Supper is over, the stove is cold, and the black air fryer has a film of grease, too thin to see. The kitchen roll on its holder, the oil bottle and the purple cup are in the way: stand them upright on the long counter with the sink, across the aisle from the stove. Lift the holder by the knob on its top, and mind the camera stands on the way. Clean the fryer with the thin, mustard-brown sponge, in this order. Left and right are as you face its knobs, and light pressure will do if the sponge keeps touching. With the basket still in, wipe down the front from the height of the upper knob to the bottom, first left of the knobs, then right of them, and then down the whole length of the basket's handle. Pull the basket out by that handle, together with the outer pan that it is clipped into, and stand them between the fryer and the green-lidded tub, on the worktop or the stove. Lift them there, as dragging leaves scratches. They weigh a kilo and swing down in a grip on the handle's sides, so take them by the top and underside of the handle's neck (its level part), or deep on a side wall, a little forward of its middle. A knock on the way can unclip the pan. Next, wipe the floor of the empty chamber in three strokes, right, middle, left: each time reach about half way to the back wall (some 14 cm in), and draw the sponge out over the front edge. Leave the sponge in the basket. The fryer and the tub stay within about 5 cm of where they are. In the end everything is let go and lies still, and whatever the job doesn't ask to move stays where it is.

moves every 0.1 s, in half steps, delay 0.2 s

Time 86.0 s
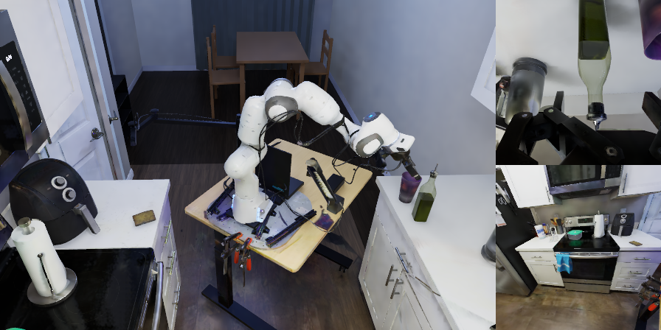C534 R682730569566574493512500599088e531648578

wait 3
R498496486498502500500e498498500
R486480445495508503500e486494502
R466452383491520505500e465486505
R434416313487532508500e440476511
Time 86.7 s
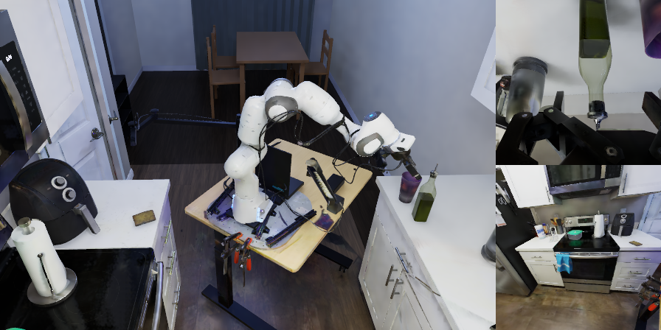C534 R682730568566575492512500599088e531648578

R391380256484544512500e413468523
R404402315487534508500e428474523
R367382303488538510500e414472535
R322368294492546513500e403474548
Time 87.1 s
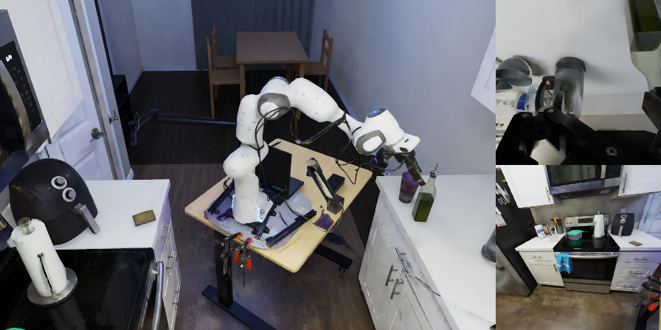C534 R674719541560577478527506596088e525645579

R351398341494536509500e423480540
R303370323496544510500e408482554
R253356332500550510500e402488572
R301390376501540508500e422492559
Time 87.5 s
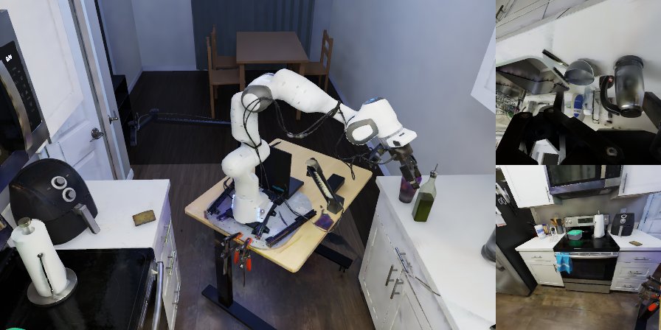C534 R652701511550578463547512588088e513642584

R257370385503544507500e415498576
R224366414508548503500e415506592
R282400441508536501500e436506573
R253388461508538499500e433514589
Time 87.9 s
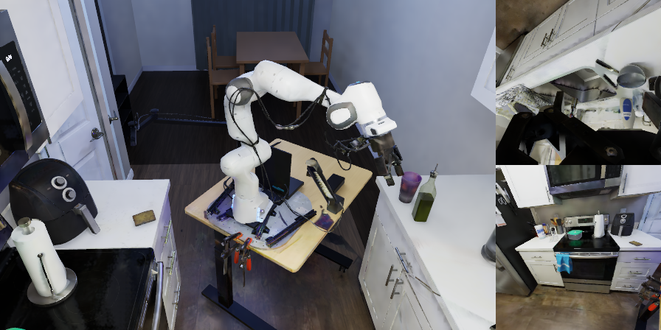C534 R619682490535581453565514575088e501641593

R240392495511540496500e438522600
R303422503509530495500e456518576
R292418524509530493500e458526587
R296426547511528492500e466532590
